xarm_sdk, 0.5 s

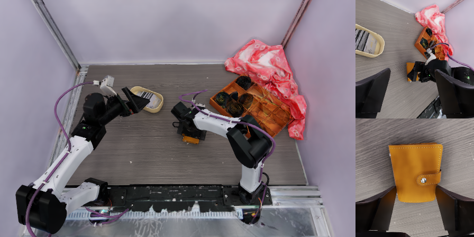R 279 -84 25, 36 -12 -93, -28 -96 1, 77. L 322 133 252, 78 -58 -25, -29 -67 68, 89. Camera -158 -29 966, 49 1 -87, -1 -100 -2
right.set_servo_cartesian([279.3, -84.2, 25.1, 179.2, -22.2, -15.7])
right.set_gripper_position(737)
left.set_servo_cartesian([321.5, 132.7, 251.6, 109.8, -43.6, 39.4])
left.set_gripper_position(850)

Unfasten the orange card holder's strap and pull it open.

right.set_servo_cartesian([281.1, -85.4, 27.3, 178.8, -23.4, -16.9])
right.set_gripper_position(850)
left.set_servo_cartesian([321.5, 132.7, 251.7, 109.8, -43.6, 39.4])
